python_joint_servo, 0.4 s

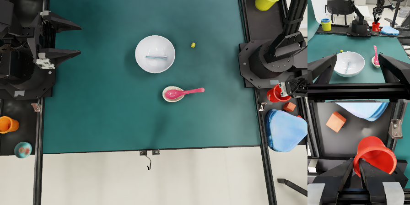R joints 105 -36 62 -1 63 12, -135 -501 93, 0 0 -100, -5 100 0, 6. L joints 1 -57 71 -1 -12 -2, 2 187 273, 1 -100 -7, -100 -2 6, 68. Camera -276 -12 764, 19 -1 -98, -5 -100 0
right.servo_j([1.832, -0.626, 1.076, -0.016, 1.095, 0.208])
right.gripper.move(0.006)
left.servo_j([0.011, -0.987, 1.233, -0.022, -0.205, -0.041])
left.gripper.move(0.068)

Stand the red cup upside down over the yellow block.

right.servo_j([1.496, -0.700, 0.971, -0.026, 1.111, 0.182])
right.gripper.move(0.000)
